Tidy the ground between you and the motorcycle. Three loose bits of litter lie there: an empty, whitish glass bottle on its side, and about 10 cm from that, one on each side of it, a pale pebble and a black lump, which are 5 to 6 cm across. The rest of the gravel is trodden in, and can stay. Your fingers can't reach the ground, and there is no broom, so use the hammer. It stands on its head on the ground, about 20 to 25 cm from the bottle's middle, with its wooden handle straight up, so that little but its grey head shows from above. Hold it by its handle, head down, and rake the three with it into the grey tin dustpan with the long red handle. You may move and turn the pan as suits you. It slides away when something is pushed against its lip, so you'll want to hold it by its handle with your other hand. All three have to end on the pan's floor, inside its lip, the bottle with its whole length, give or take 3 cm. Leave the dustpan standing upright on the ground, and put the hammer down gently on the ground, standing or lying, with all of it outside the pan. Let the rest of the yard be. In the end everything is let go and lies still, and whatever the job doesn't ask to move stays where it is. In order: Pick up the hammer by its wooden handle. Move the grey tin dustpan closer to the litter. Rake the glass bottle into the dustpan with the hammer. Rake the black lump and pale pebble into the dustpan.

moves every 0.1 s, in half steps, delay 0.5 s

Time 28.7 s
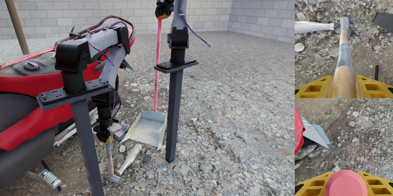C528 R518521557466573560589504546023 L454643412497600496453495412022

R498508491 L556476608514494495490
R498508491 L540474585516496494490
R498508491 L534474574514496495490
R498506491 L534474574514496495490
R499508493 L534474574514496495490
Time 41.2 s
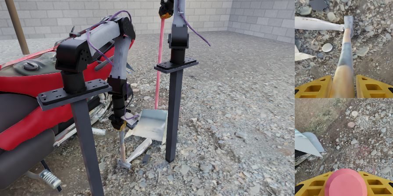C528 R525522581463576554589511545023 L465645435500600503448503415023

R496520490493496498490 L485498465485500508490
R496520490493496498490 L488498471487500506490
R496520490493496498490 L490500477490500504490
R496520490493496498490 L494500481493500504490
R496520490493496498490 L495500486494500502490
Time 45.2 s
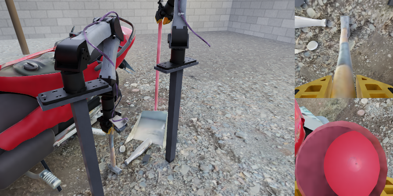C528 R520528555460578547588519544039 L453644428496600497441495419022

R507448532531492486500
R504456526523494490500
R504472520516498494500
R502488511509500498500
hold
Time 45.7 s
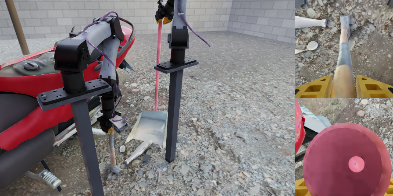C528 R520526556461577550587514547039 L453644428496600497441495419022

hold
R500506497
R499506496
R499506496
R499506496
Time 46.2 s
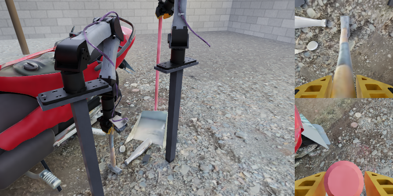C528 R520520560463572558586504551039 L453644428496600497441495419022

R499506496
R499506496
R499506496
R499506496
R499506496 L492498521501490501490
R499506496 L484494536503482500490
R500506497 L476490561503472500490
R500506497 L472486586506466500490
R500504497 L488484607508470501490
R500504497 L505482621511476501490
L520482629513482502490
L529482626513486502490
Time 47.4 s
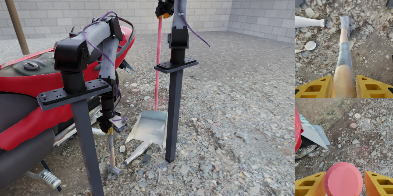C528 R520520560463572558586504551039 L451644428497600494446493416022

L538480603510488502490
L543482579507490502490
L544484541503492500490
L542486511499492501490
L540488494497492500490
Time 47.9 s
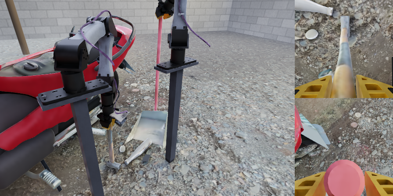C528 R520521560463572558586504550039 L450646442497600494459494409022

L542490490497492500490
L550490496500490500490
L557490495500490497490
L563490493502490496490
L564490491500488494490
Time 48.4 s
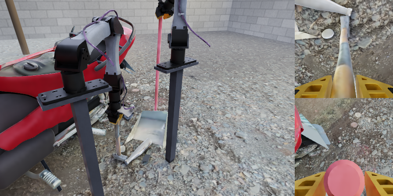C528 R520521560463572558586504550039 L458646449497600497462496408022

L564490494502488493490
L564490497502488493490
L549490504503490492490
L536490514503490492490
L526490517503492492490
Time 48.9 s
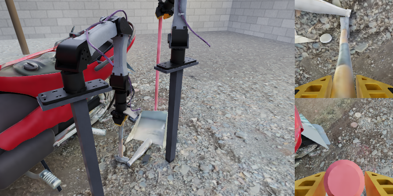C528 R520521560463572558586504550039 L465646445494600497465495406022

L521490521503496492490
L506476516503498492490
L492464509503498492490
L483460481503498492490
L477460459503500495490
